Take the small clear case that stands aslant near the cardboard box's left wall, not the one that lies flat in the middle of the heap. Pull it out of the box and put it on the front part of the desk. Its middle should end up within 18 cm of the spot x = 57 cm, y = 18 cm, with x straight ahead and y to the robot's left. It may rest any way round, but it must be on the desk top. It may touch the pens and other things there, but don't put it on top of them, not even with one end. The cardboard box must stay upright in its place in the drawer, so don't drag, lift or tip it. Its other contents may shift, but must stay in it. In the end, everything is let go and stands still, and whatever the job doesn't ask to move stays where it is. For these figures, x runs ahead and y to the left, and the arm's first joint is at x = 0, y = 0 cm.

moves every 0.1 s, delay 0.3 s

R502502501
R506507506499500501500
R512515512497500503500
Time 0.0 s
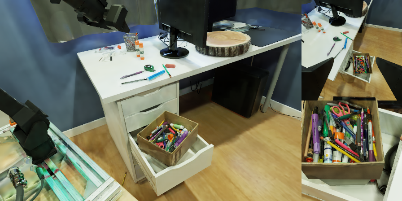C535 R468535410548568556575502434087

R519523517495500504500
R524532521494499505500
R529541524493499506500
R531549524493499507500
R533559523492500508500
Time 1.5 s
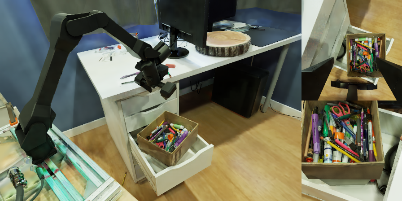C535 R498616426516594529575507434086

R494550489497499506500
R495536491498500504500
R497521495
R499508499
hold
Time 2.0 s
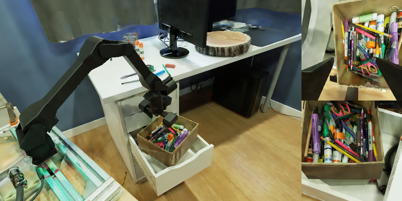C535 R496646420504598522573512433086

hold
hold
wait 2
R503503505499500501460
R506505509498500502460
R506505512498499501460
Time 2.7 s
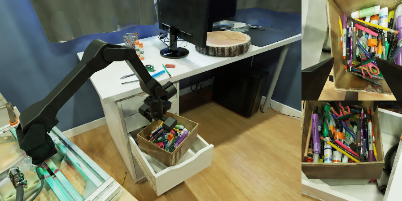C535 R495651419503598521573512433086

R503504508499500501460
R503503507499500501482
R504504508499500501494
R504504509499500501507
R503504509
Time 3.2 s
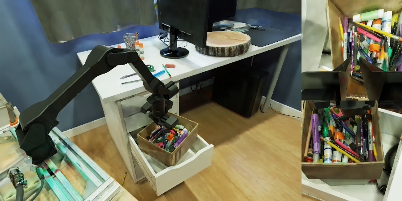C535 R497653423501598519573512433011

R504503507
R503503506499499501500
R503502506
R503503505
R502503505
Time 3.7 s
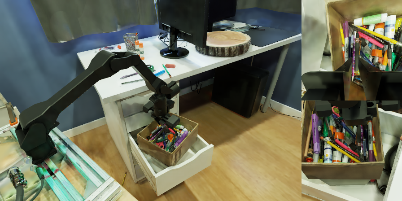C535 R499655426499598518573512433011

R501501504
R501501503
R502502503
R503502504
R502502503
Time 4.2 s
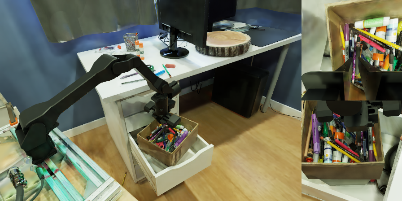C535 R500657428499599517573512433011

R502502504
R502503503
R502502504
R501503503
R502502504
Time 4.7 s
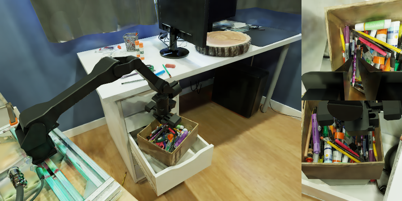C535 R501658430499599517573512433011

R502502503
R501501502
hold
hold
hold
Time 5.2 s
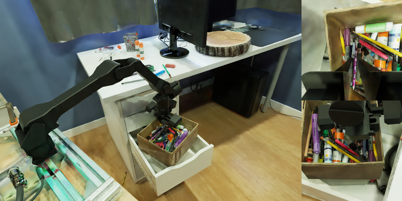C535 R501659431499599517573512433011

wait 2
R500501501
R498503502
R498504502
R499504501
R499504500
R499505501
R500505501
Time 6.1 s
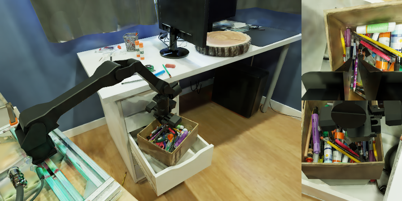C535 R501660432499599517574512433011

R501505500
R501504501
R500504501
R500504501
R499506500
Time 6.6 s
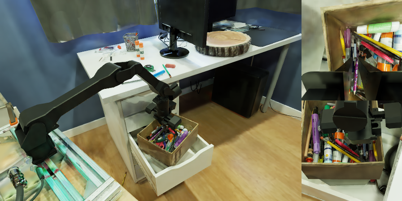C535 R501662433499599517574512433011

R500505501
R500505500
R500505501
R500504500
R500502500500500500489
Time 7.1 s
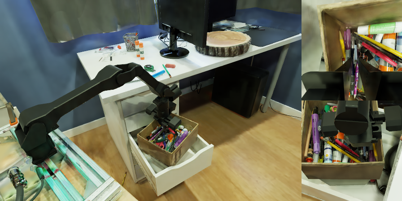C535 R501664433499599517574512433011

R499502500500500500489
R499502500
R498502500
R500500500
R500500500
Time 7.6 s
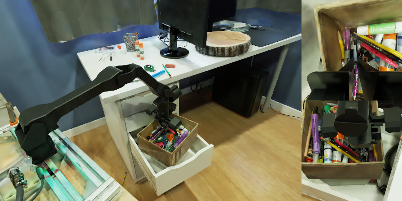C535 R501665433499599517573512433003

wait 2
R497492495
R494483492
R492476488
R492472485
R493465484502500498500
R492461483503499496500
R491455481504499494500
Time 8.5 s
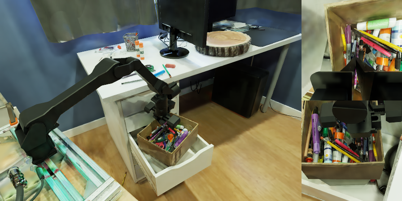C535 R499658430499599517573512433000

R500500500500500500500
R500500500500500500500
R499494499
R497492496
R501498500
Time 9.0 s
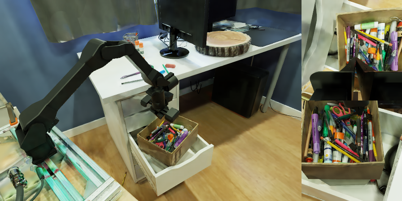C535 R498644425504598521574511434000

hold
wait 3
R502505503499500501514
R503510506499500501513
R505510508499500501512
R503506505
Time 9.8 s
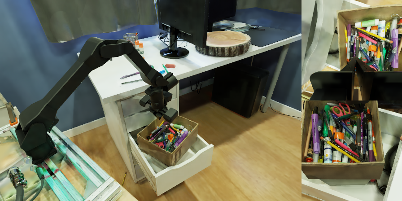C535 R497643424503598520574511434000

R503506504
R502508506499500501500
R503508506
R503507505
R503506504500501501500
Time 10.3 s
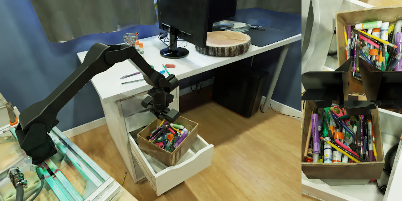C535 R499648427502598519574511434012

R501506504
R501506504
R502505504499500501500
R501504504
R501502503
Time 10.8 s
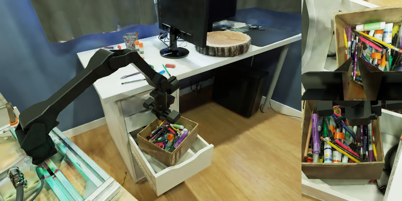C535 R500651429501598518574512434012

R500503502
R500504501
R501504501
R500505501
R500505501
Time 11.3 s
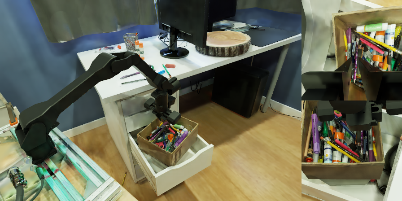C535 R500653430500598517574512433012

R500504502
R501504501
R501504502
R501504502
R501503502
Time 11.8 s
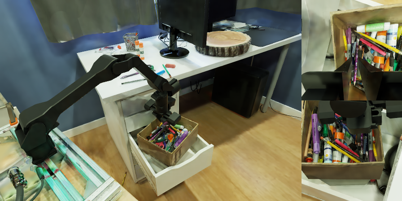C535 R500655431500598517574512433012

R500502501
hold
hold
hold
hold
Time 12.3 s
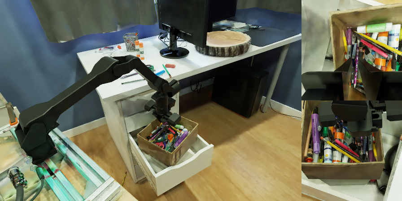C535 R500657431500598517574512433012

R499502500
R499503500
R498504501
R499504501
R499504500
R500504500
R500504501
R500505501
R501504501
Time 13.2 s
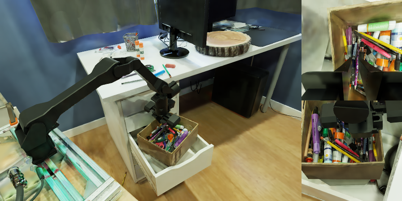C535 R500659432500599517574512433012

R500504501
R499504501
R500504502
R500505502
R500505502
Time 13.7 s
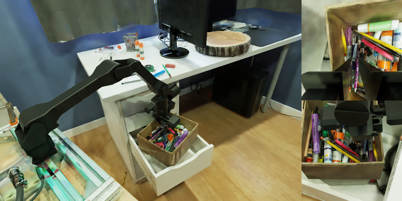C535 R500661432500599517574512433012

R501504502
R502503501
R500504501
R499504501
R500502501500500500487
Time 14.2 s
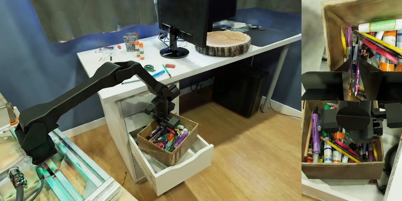C535 R500663433500599517574512433012

R500500501500500500487
hold
hold
hold
hold
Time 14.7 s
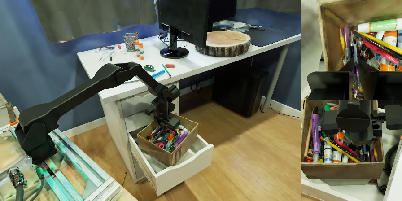C535 R500665432500599517573512433003

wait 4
R499493496
R496487492
R495482489
R495481489
R495481490
R495482490
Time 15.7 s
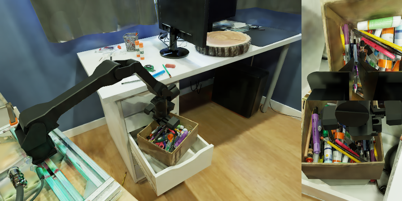C535 R499661431500599517573512433003

R496476488501500498497
R498469486503500496497
R497460484504499495497
R497453482504499494497
R496447485506499492497
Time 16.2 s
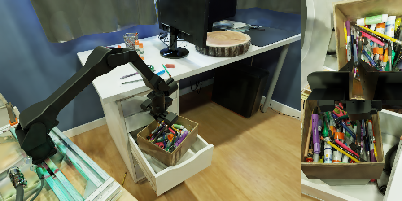C535 R496650426501598518574512433003

R496446487507499491497
R495444492507498491497
R495443494507498491497
R492445498507499491497
R490445501507499491497
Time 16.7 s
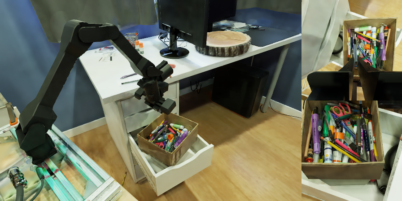C535 R495625420512595529576509436003

R486446509507499491497
R483447514507499490497
R482453517506499491497
R483456518506499492497
R487466514505499494497
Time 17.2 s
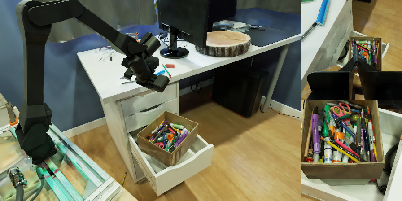C535 R491600421524588540579506439003

R490474511504499495497
R496486505502500497497
R500495501
R502500499
hold
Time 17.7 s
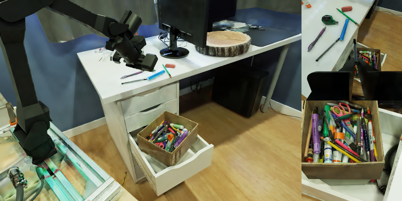C535 R483580430534580549581501442003

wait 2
R499502504500499499497
R494505518502497498497
R487512535504495496497
R477518551506492495497
R467522561507490495497
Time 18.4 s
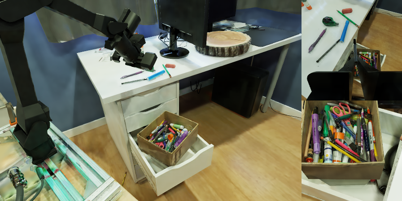C535 R483580431535580549582500442003

R457524564508489495497
R448525562510489495497
R442526557510489496497
R440524548510489497497
R445521537509491498497
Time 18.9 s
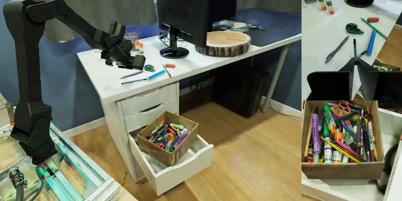C535 R467590458532570563590499456003

R456515526507493498497
R473510514504496499497
R490504505
hold
hold
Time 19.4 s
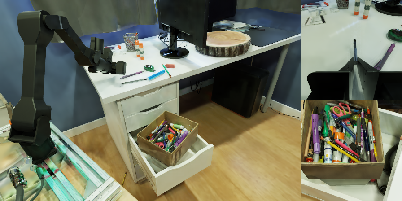C535 R442601477524559577596500471003

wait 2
R500502500
R500505500
R500505500
R500504500
R501504500
R500504500
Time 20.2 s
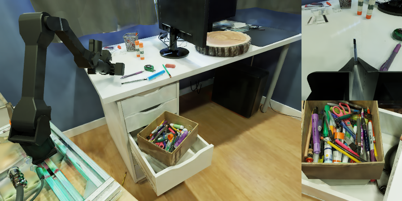C535 R440602478524558578596500471003

R500506499
R500506499
R500506499
R500504501
R499505500
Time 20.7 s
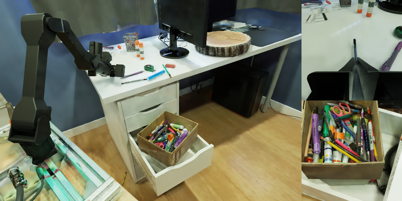C535 R440605478524558578596500471003

R501505500
R501505500
R500505500
R500506499
R499507499
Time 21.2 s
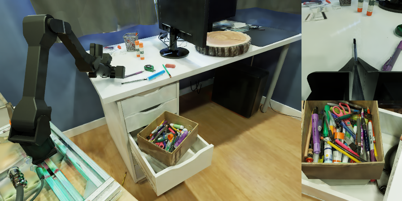C535 R440606478524557578596500471003

R500508499
R500500500
R500500500
R500503499
hold
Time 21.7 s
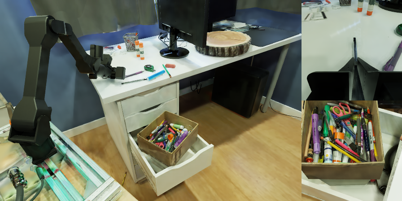C535 R440607479524557579596500471003

R501501499
R500499499
R500499500500500500517
R501500499500500500517
R499491495500500500522
R498480491
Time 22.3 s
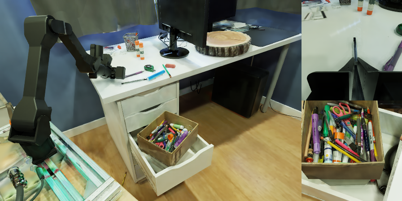C535 R440607478524557578596500471004

R496467486500500500515
R496459483500500500511
R495464484500500500512
R496472486500500500505
R498485493
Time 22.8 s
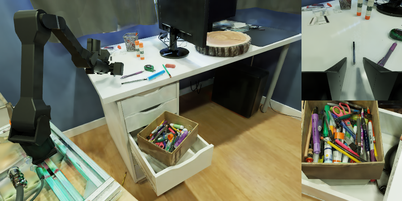C535 R439598474524558578596500471036

R500494498
hold
hold
hold
hold
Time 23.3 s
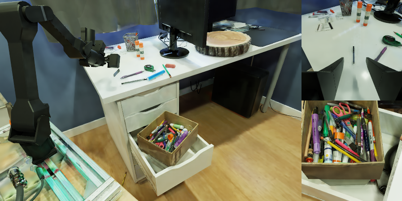C535 R438588470524557578596500471045

hold
hold
hold
hold
hold
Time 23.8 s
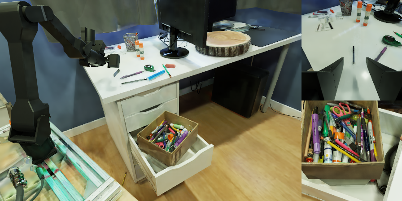C535 R438588470524557578596500471045

hold
hold
hold
hold
hold
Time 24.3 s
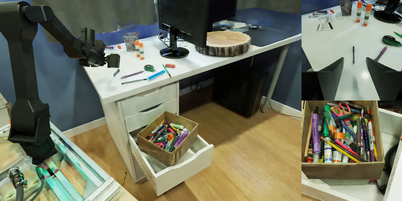C535 R438588470524557578596500471045

done
